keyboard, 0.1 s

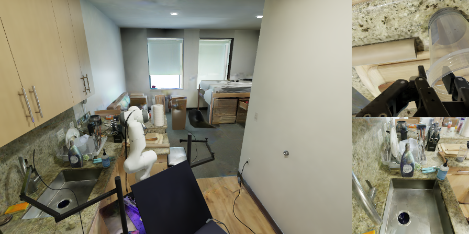R -393 854 1628, 7 89 45, -99 0 14, 30. Camera 1156, 0 34 94, 100 0 0

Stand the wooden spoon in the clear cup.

> r1 w2 z32
